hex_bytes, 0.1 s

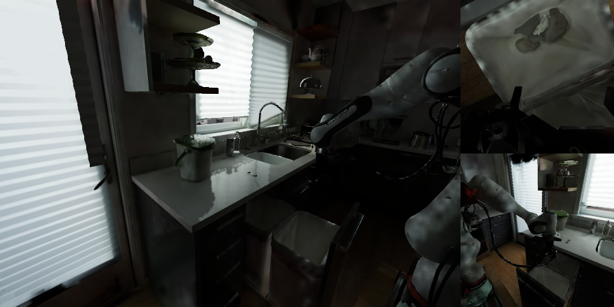R 446 404 823, 0 100 0, -94 0 -34, 84. Camera 477, 1 29 96, 100 -3 0

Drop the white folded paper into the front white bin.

done
